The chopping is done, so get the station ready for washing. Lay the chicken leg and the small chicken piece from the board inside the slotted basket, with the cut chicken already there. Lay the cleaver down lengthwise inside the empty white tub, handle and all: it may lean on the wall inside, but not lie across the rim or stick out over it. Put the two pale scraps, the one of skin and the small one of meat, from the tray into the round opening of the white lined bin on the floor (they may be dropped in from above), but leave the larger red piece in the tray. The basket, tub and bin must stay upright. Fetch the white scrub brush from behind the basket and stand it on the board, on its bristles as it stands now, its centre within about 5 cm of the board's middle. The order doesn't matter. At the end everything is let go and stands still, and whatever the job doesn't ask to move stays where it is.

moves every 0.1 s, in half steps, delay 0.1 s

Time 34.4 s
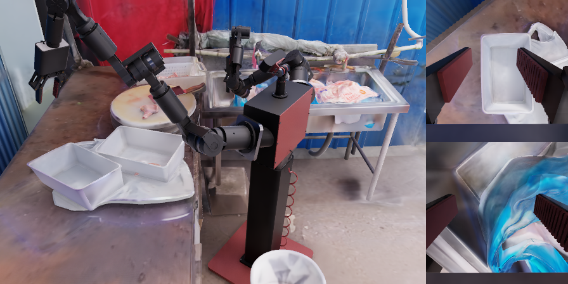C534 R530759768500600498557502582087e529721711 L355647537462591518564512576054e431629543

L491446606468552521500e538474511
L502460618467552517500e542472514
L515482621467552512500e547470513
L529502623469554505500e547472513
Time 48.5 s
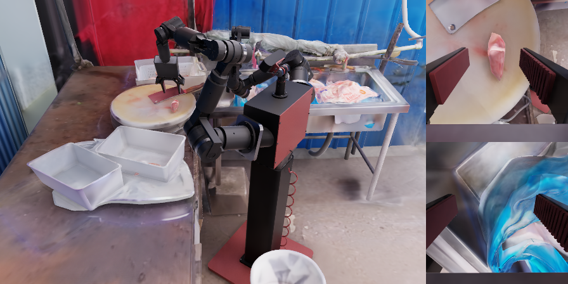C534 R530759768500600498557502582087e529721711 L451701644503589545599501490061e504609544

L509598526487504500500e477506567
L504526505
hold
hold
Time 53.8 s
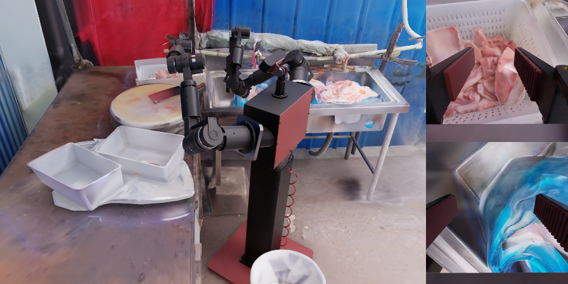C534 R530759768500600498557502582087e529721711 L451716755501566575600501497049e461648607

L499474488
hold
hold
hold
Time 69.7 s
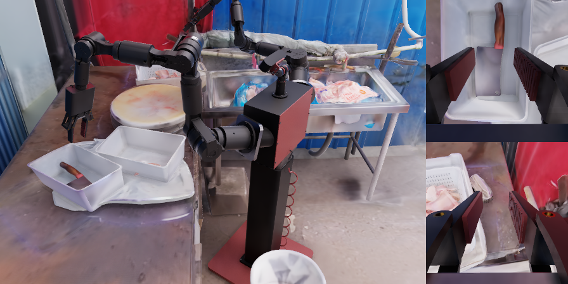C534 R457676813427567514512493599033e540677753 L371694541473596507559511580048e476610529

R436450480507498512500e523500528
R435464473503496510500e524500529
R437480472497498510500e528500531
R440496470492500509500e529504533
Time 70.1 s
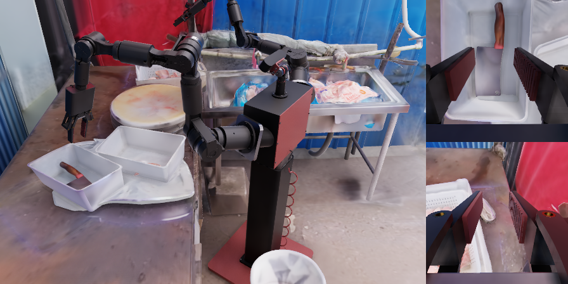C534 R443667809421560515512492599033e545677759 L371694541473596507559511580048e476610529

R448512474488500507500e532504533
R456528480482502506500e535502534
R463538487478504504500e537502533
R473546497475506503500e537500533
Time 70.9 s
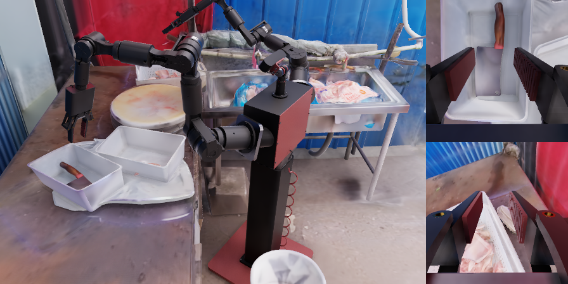C534 R428679804417556503521526594033e559678771 L371694541473596507559511580048e476610529

R511544539473516500500e533498521
R511536539478514501500e527498517
R512528536481514501500e522498513
R510518527486510501500e517498510
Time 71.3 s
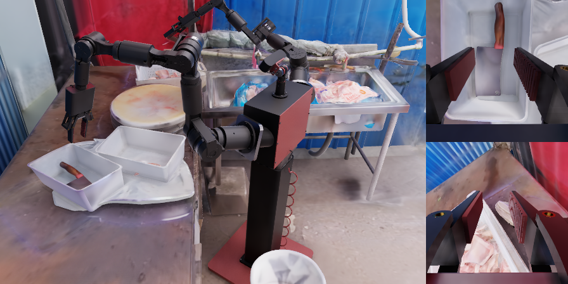C534 R430688811417556501530543585033e565678775 L371694541473596507559511580048e476610529

R506512518493506500500e508498504
R503506508e504502502
hold
hold
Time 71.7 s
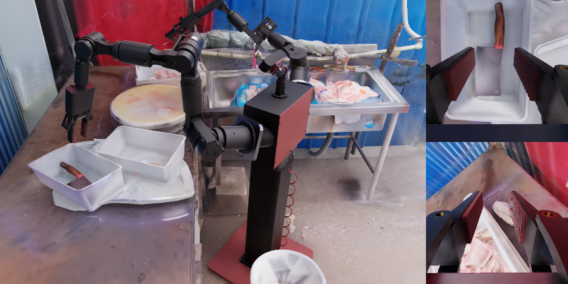C534 R431689814417556502533547582033e567677776 L371694541473596507559511580048e476610529

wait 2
R497504500497500500500e496500498
R493510498490498503500e491502494
R488520494481498504500e487506492
R482530489470498507500e479510488
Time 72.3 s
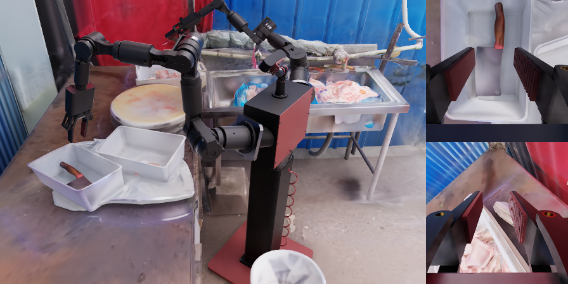C534 R430690815416555499533551579033e565678776 L371694541473596507559511580048e476610529

R477540485463498510500e474512485
R474550485457498512500e470516483
R475558486452500513500e465516476
R474562482448502514500e465516476
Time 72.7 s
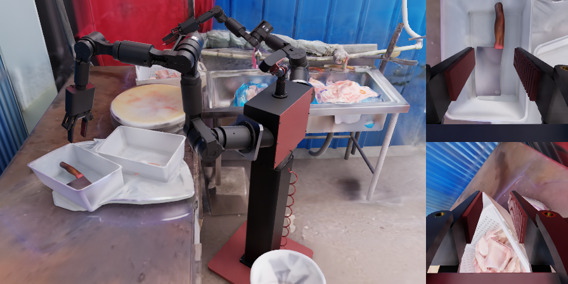C534 R426698812412546485527573563033e560680773 L371694541473596507559511580048e476610529

R478568484448506514500e468518477
R482576486451508514500e468520477
R487580485452510513500e469520475
R492582486457512509500e472518476
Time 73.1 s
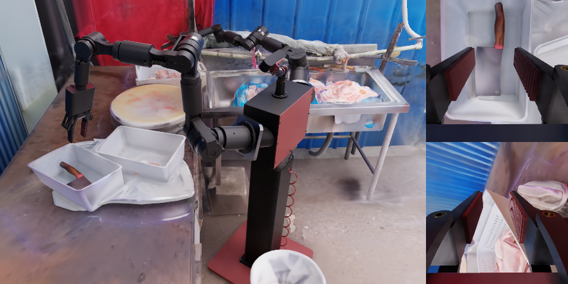C534 R421714809407527475519594529033e553684767 L371694541473596507559511580048e476610529

R496578488463512507500e477516479
R499568488469510505500e481514484
R502552489475508503500e486510488
R502534493486506501500e491506492
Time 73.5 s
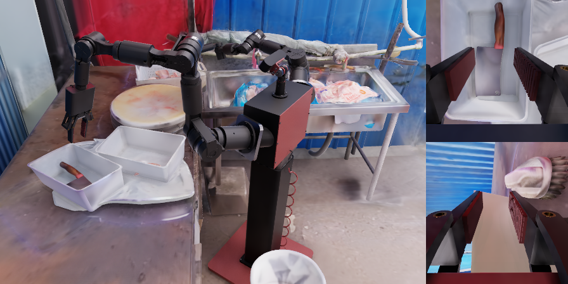C534 R421727807404518477517598508033e549686764 L371694541473596507559511580048e476610529

R500514497e496502495
R500504500
hold
hold
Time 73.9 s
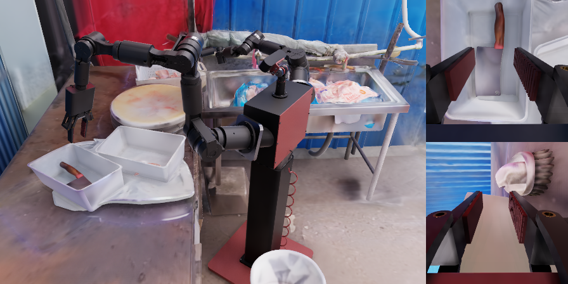C534 R422731807404518478517598503033e548688763 L371694541473596507559511580048e476610529

hold
R480508497e496518498
R446518490500504500500e491550494
R439520488e489554488
R468516487e494532492
R494504499e495508494
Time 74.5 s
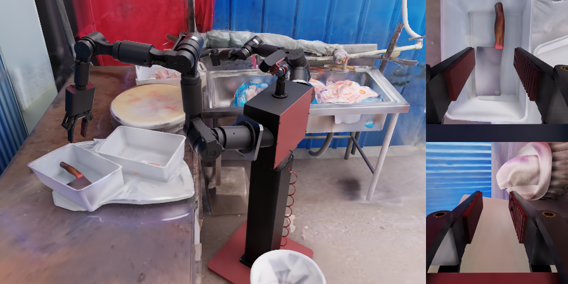C534 R413732804404517479517599503033e547694762 L371694541473596507559511580048e476610529

hold
Re494496492
Re494498492
Re494498492
Re494496492
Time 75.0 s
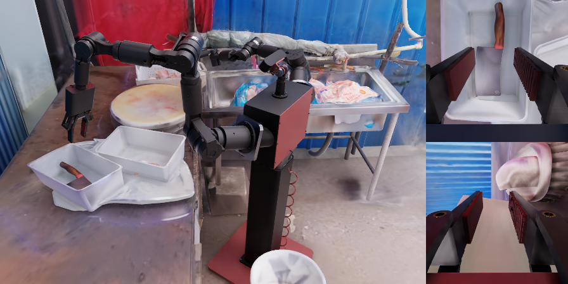C534 R412732804404517479517599504033e547696763 L371694541473596507559511580048e476610529

Re494496492
Re494498492
Re494498492
Re494496492
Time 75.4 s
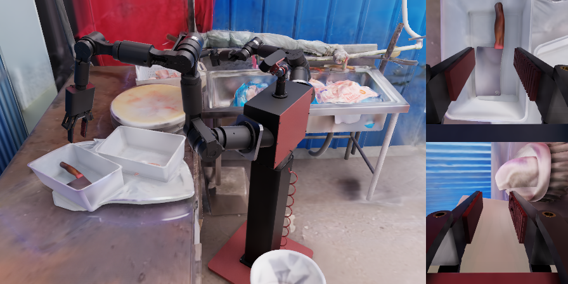C534 R412732804404517479517599504033e547696763 L371694541473596507559511580048e476610529

Re494496492
Re494498492
Re494498492
Re494496492
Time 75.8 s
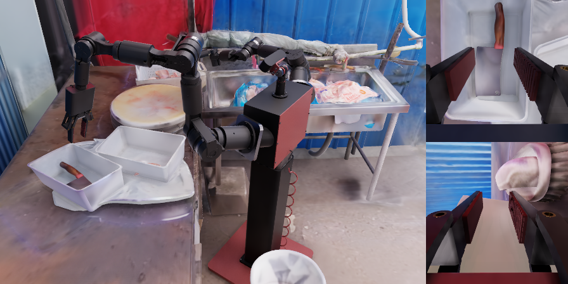C534 R412732804404517479517599503033e547696763 L371694541473596507559511580048e476610529

Re494496492
Re494496492
Re494498492
Re494498492
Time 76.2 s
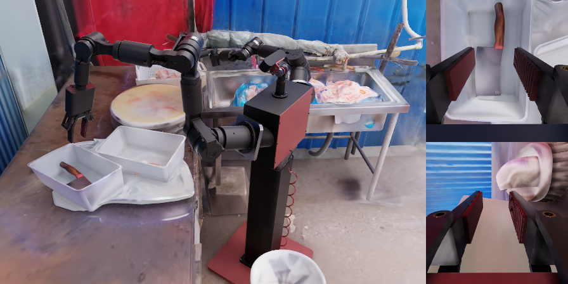C534 R412732804404517479517599503033e547696763 L371694541473596507559511580048e476610529

Re494496492
Re494496492
Re494498492
Re494498492
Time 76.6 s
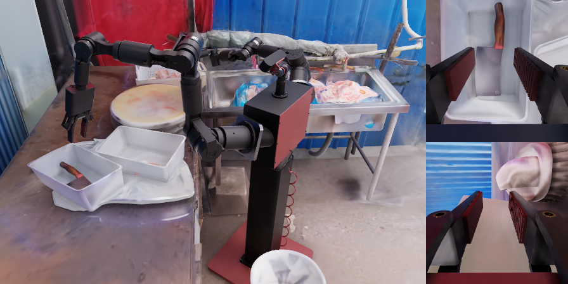C534 R412732804404517479516599503033e547696763 L371694541473596507559511580048e476610529

Re494496492
Re494496492
Re494496492
Re494498492
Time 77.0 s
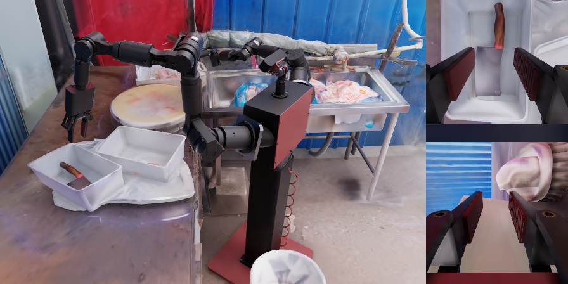C534 R412732804404517479516599503033e547696763 L371694541473596507559511580048e476610529

Re494498492
Re494496492
Re494496492
Re494498492
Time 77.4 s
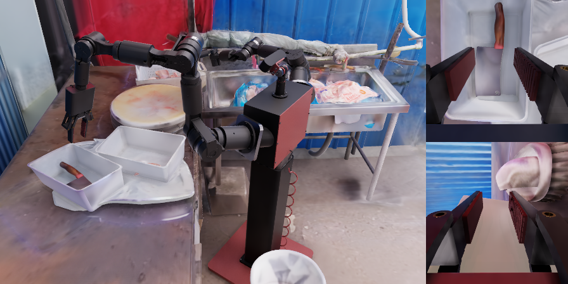C534 R412732804404517479516599503033e547696763 L371694541473596507559511580048e476610529

Re494498492
Re494496492
Re494496492
Re494498492
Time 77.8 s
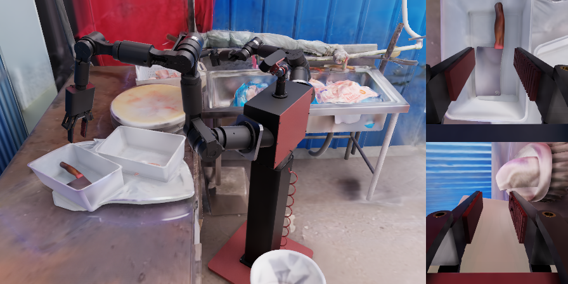C534 R412732804404517479516599503033e547696763 L371694541473596507559511580048e476610529

Re494498492
Re494496492
Re494496492
Re494496492
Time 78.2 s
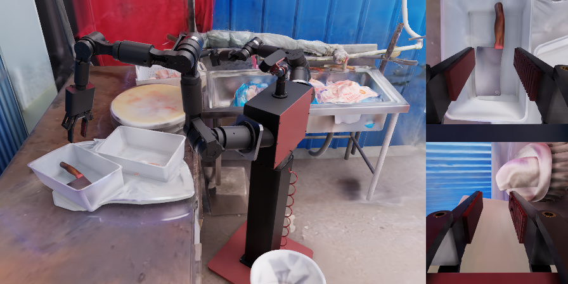C534 R412732804404517479516599503033e547696763 L371694541473596507559511580048e476610529

Re494498492
Re494498492
Re494496492
Re494496492
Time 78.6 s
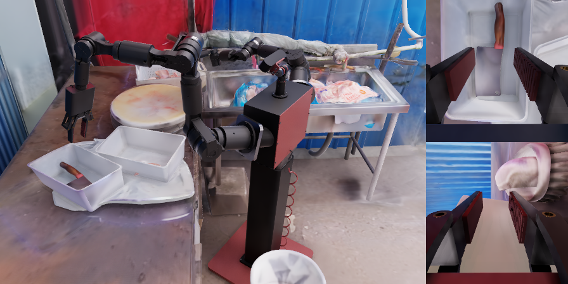C534 R412732804404517479516599503033e547696763 L371694541473596507559511580048e476610529

Re494498492
Re494498492
Re494496492
Re494496492
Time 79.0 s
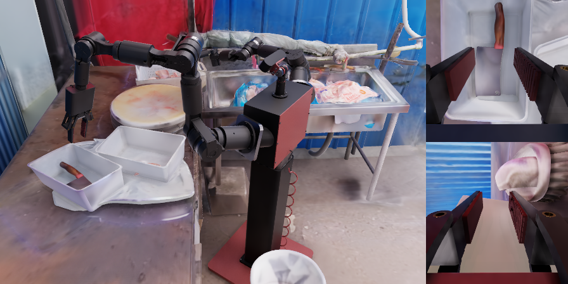C534 R412732804404517479517599503033e547696763 L371694541473596507559511580048e476610529

Re494496492
Re494498492
R488504514500508500500e493498490
R466512538502520499500e489516481
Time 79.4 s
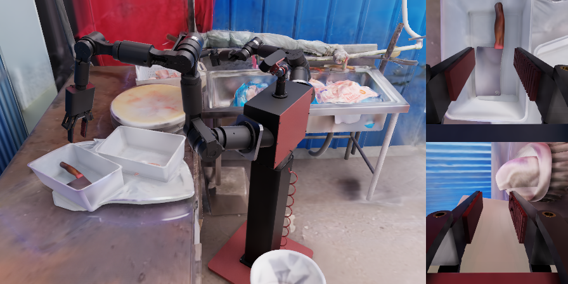C534 R412733805403517480517599503033e547696762 L371694541473596507559511580048e476610529

R448514544500526500500e487538475
R454508522501518502500e490536480
R478508501500508500500e494518489
R496506498
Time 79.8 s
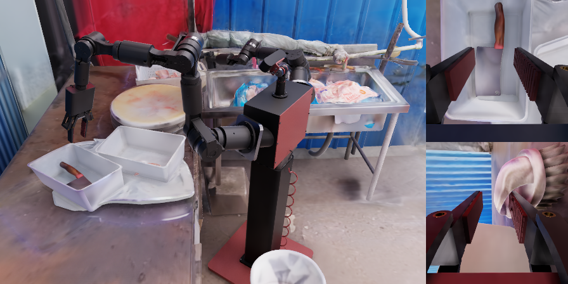C534 R404735812402517494517599500033e545701759 L371694541473596507559511580048e476610529

hold
hold
hold
hold
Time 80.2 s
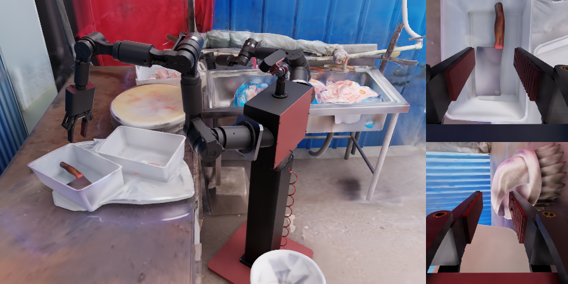C534 R404735812402517495517599501033e545702758 L371694541473596507559511580048e476610529

hold
R493500500e504512502
R480500500500506503500e500518497
R478498504501508504500e496514491
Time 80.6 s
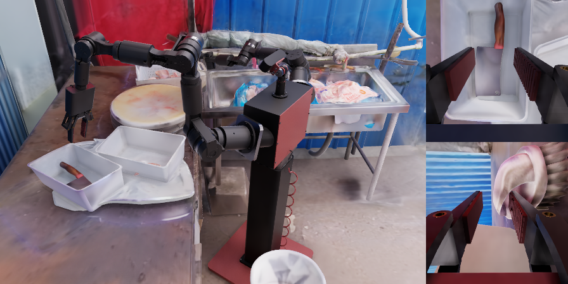C534 R403734812401516495516599500033e545702758 L371694541473596507559511580048e476610529

R488504497e496506495
hold
hold
hold
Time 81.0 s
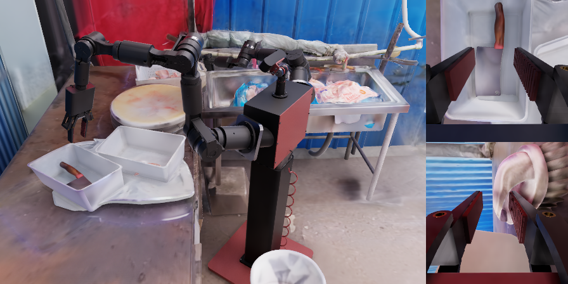C534 R401735813401515498515599500033e545704757 L371694541473596507559511580048e476610529

hold
R496500501e501506502
R490500500500504500500e498506497
R488498501e494502492
R494506495e495500496
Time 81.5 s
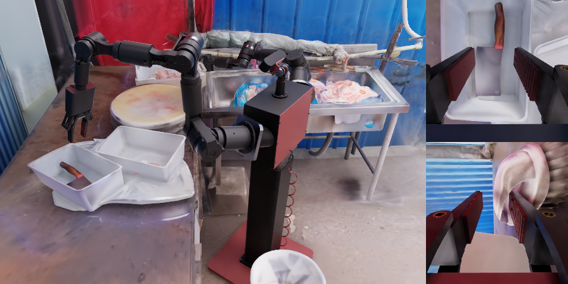C534 R400735813401515500515599500033e545705757 L371694541473596507559511580048e476610529

hold
hold
hold
hold
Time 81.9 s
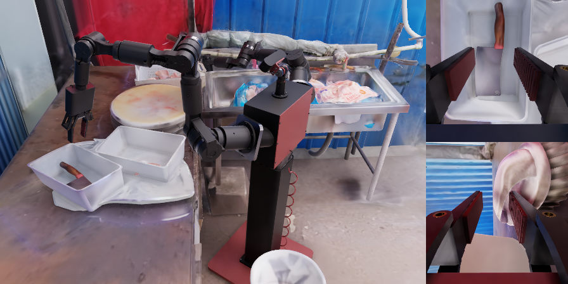C534 R399735812401515500515599500033e544705757 L371694541473596507559511580048e476610529

R498500501500500503467
R500500500500500503467
R501502502500500500477e498494497
R501502502499500498495
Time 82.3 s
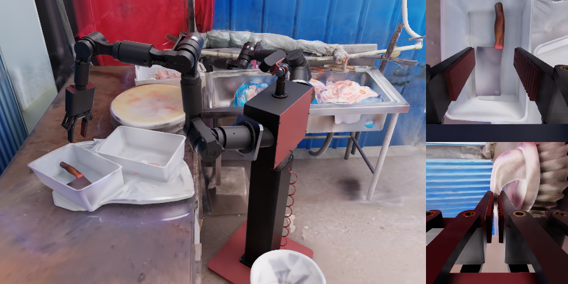C534 R399735812401514500514599499005e545706757 L371694541473596507559511580048e476610529

R498494501
hold
hold
hold
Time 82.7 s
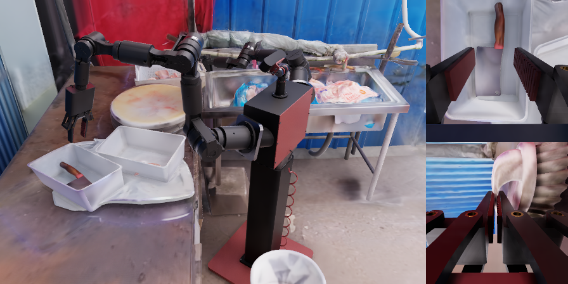C534 R398734812401514499514599499003e544705757 L371694541473596507559511580048e476610529

hold
hold
hold
R503480508503502500498e491472494
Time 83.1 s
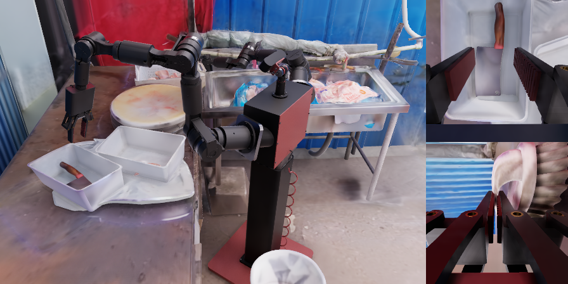C534 R398734812401514499514599499003e544704757 L371694541473596507559511580048e476610529

R509430526504504499498e488426494
R520372540504504499498e494378499
R531332532e508348501
R540330513497500502499e524342499
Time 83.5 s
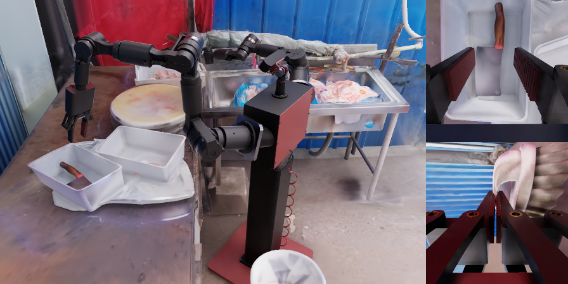C534 R402720817401516502516599502002e543689756 L371694541473596507559511580048e476610529

R540360490494496502499e532364496
R530406483495496504499e526412495
R513458490e512462496
R502488496
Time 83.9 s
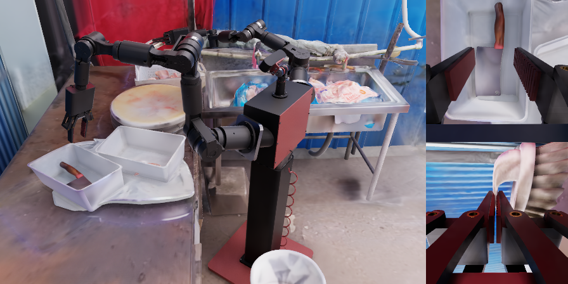C534 R408696817401515500515599500002e548666756 L371694541473596507559511580048e476610529

hold
hold
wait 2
R500494487498498501499e502490496
R499482448492494503499e505464486
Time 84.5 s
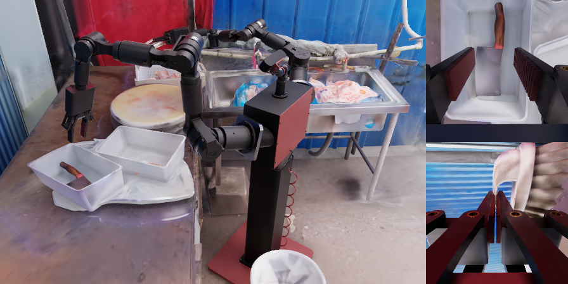C534 R409696816401515500515599499001e549663754 L371694541473596507559511580048e476610529

R501468400485488506499e511436472
R501454360480482507499e517422463
R506454356483480507499e521428465
R506464394489486506499e517450475
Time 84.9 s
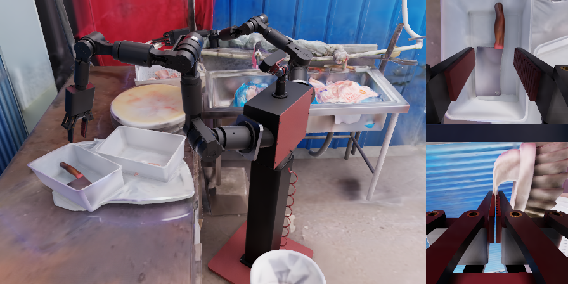C534 R409690796401511490512599491001e550654750 L371694541473596507559511580048e476610529

R503482453494494502499e509476488
R500494487
hold
hold
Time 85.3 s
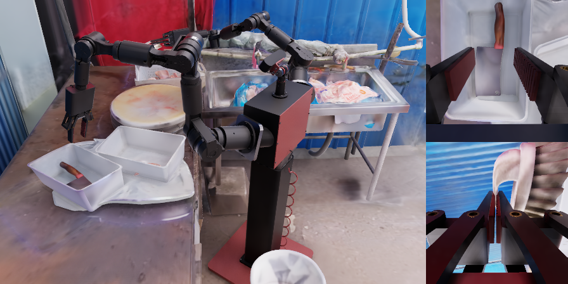C534 R410687786402509484511599489001e552648747 L371694541473596507559511580048e476610529

hold
R491500464498496501499e494496489
R472504364500484503499e482486456
R460512236502468506499e467476412
R470522137502456506499e465468375
R489516260500472503499e480480415
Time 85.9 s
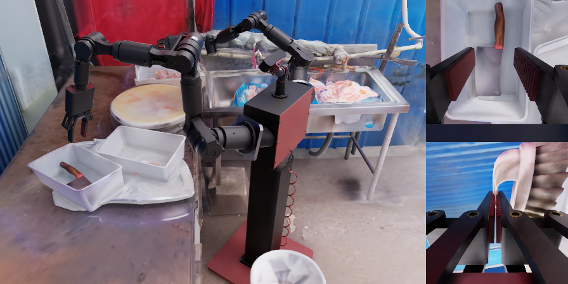C534 R405690751405507470509599492001e548645736 L371694541473596507559511580048e476610529

R514524246501472502499e486478403
R547546180510464503499e491474370
R542536258504472499499e496482404
R557540304506478498499e505486412
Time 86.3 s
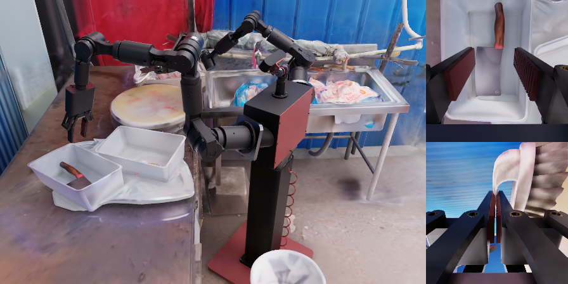C534 R409696694414506450508600498001e545641714 L371694541473596507559511580048e476610529

R571552303510478500499e507488405
R566546330506480498499e508494420
R531520430503492498499e505498466
R508504487
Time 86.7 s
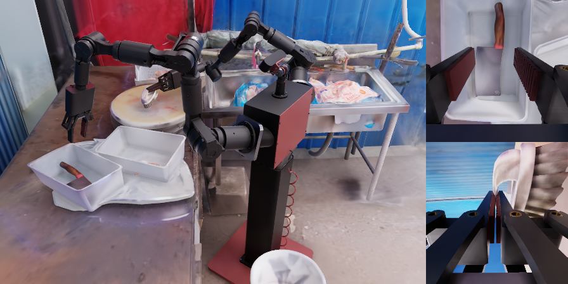C534 R420704661421509439509600503001e546639700 L371694541473596507559511580048e476610529

hold
hold
hold
hold
R500502500
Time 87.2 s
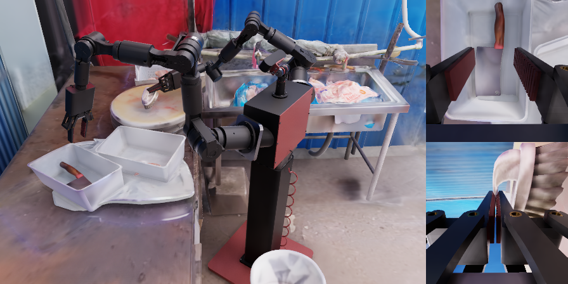C534 R421704661421510439509599504001e546638699 L371694541473596507559511580048e476610529

R500504500
R500504500
R500506500
R500506500
R500506500
R499504498
R499504498
